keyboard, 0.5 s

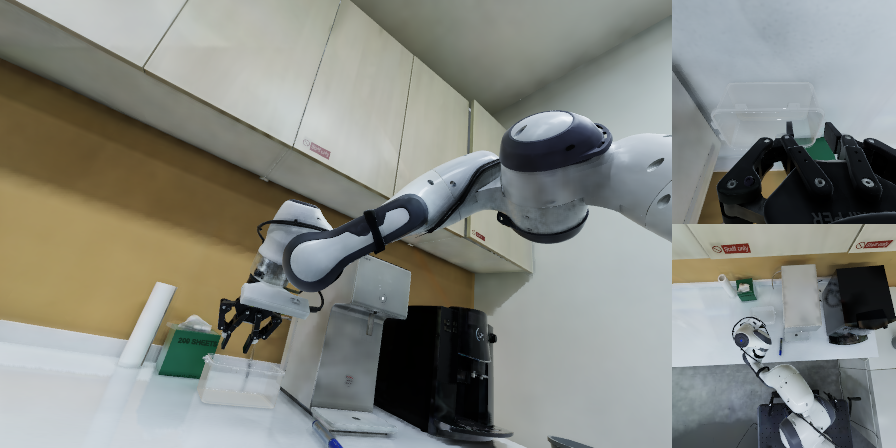R -210 66 656, -27 87 41, -85 -1 -52, 45. Camera 182, -8 -37 93, 98 -21 0

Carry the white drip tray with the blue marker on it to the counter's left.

> d125 f16 s43 i1 e4 j1 x1
